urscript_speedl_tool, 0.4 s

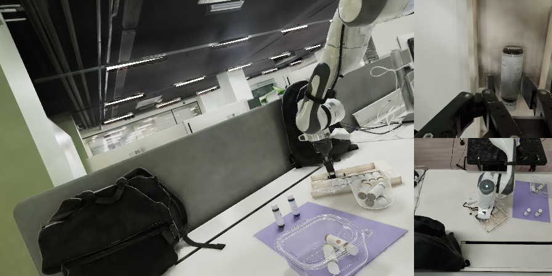R 419 388 924, 1 100 1, -43 1 -90, 34. Camera 413, -2 5 100, 93 36 0

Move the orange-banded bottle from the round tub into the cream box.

speedl(in_tool([0.000, 0.000, 0.000, 0.00, 0.00, 0.00]), a=5)
rq_move(154)
